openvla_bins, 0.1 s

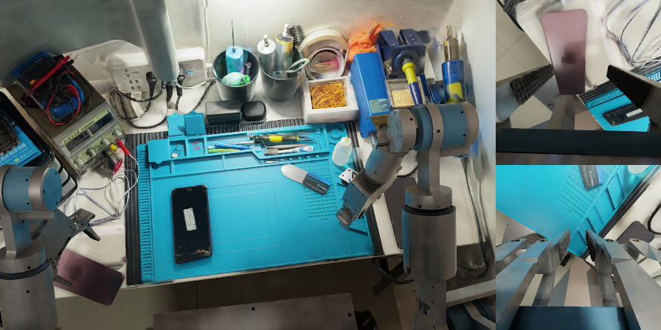R 206 106 991, 0 43 90, 75 -59 28, 28. L -324 189 977, 7 44 90, 42 -83 37, 91. Camera 1000, 0 -43 -90

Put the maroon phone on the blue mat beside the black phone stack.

128 128 128 128 128 128 76 128 127 128 129 128 128 255
